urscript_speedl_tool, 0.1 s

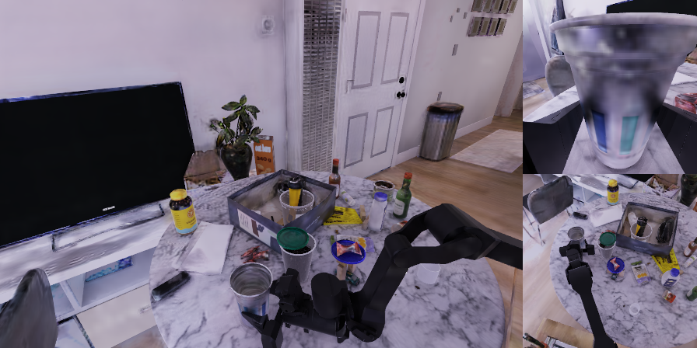R -46 523 409, -92 11 38, 38 0 93, 74. Camera 582, -2 43 90, 100 5 0

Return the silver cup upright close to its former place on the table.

speedl(in_tool([-0.022, 0.000, 0.002, 0.00, 0.00, 0.00]), a=5)
rq_move(42)
